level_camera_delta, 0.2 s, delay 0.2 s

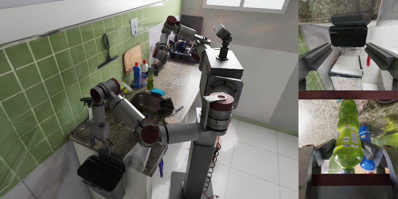R 5 752 1477, -33 71 62, -88 0 -48, 59. L -242 737 628, -12 99 6, 88 14 -46, 81. Camera 1040, 0 56 83, 100 0 0

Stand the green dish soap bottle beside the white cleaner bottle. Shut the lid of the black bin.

R502497498500500500519 L500500500500500500502
